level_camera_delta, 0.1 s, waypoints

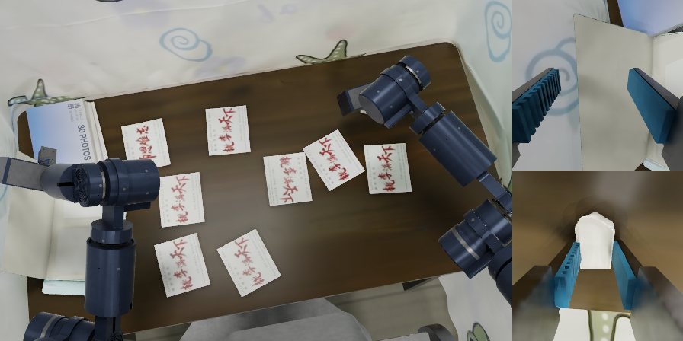R 239 1192 549, -9 96 27, -95 0 -32, 24. L -418 1033 325, -59 76 28, 78 62 -1, 50. Camera 1211, 0 95 31, 100 0 0

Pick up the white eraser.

R490460490500501500496 L496506502499501499499
